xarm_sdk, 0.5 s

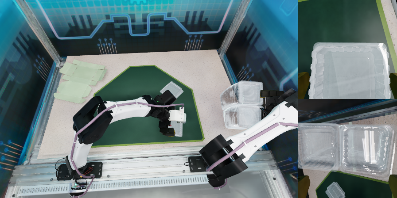R 143 -470 263, 49 -23 -84, -85 7 -52, 92. L 193 -152 51, -10 -56 -82, -98 19 -1, 92. Camera -136 -6 824, 53 -3 -85, -6 -100 0
right.set_servo_cartesian([142.7, -470.0, 262.9, -148.2, -9.0, -100.5])
right.set_gripper_position(842)
left.set_servo_cartesian([193.1, -151.8, 51.1, -179.3, -34.9, -101.4])
left.set_gripper_position(842)

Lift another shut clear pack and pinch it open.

right.set_servo_cartesian([140.7, -467.4, 271.7, -150.2, -8.5, -103.2])
right.set_gripper_position(846)
left.set_servo_cartesian([193.4, -152.4, 51.5, -179.1, -35.0, -101.5])
left.set_gripper_position(850)
